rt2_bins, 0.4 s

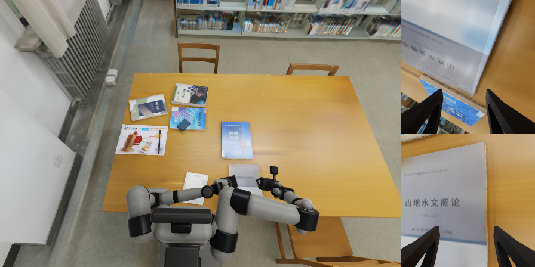R 303 -427 63, 53 28 -80, 0 -94 -33, 56. L 301 -244 62, 45 -37 -81, -9 89 -45, 46. Camera -117 -45 1287, 52 -1 -85, 2 -100 2

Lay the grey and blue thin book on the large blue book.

0 125 131 101 130 128 130 98 130 125 105 126 128 130 125
